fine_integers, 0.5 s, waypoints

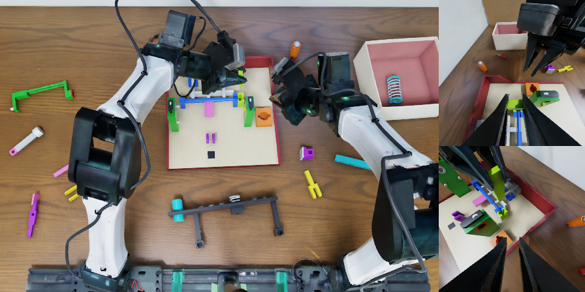R 418 -114 110, 45 54 -72, 77 -64 1, 20. L 456 -27 143, 7 -88 -47, -100 -7 -1, 21. Camera 24 27 900, 32 0 -95, 0 -100 0
41786,-11374,10977,-23945,-11331,-9789,1990,45553,-2709,14286,16289,-15222,9845,2116

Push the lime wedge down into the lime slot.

41794,-11389,10981,-23949,-11321,-9820,1996,44576,-2894,11395,16229,-15449,9459,0
